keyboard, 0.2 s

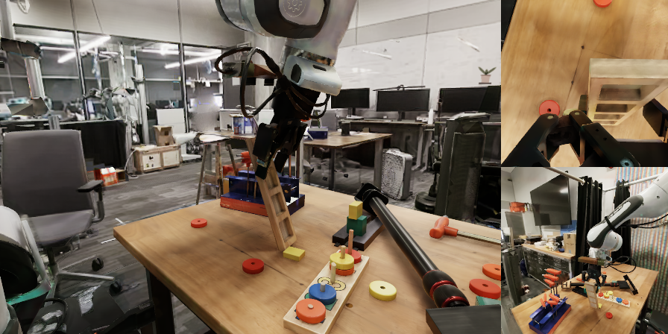R 33 129 564, -31 93 20, 54 1 84, 54. Camera 277, 0 21 98, 100 2 0

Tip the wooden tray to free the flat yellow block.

> a13 f13 w7 k6 q4 l10 x40
